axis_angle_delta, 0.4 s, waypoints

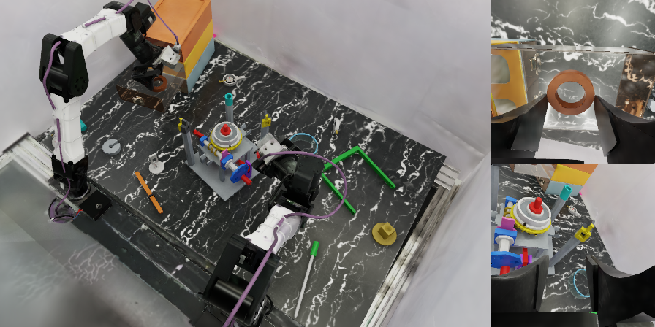R 350 -119 230, 39 92 -9, 81 -29 51, 50. L 398 347 127, 14 -43 -89, -94 -33 1, 61. Camera -167 -423 1105, 42 31 -85, 60 -80 1

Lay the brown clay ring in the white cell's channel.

right position: 0.0 0.0 0.0; rotation: 0.11 -0.79 0.60 0.1; gripper: 5.0
left position: 0.1 -0.1 0.6; rotation: -0.44 -0.69 0.57 1.2; gripper: 2.0
